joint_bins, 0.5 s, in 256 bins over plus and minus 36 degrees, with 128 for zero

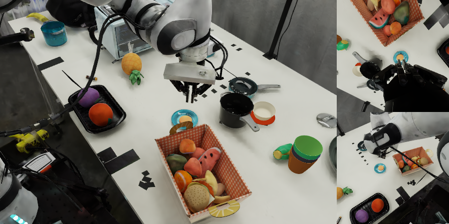R joints -21 18 10 -119 -5 139 -40, 577 -119 155, 2 -1 -100, -53 85 -2, 11. Camera 56 -538 770, 50 49 -71, 70 -71 0

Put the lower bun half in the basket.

127 161 140 142 107 141 63 154
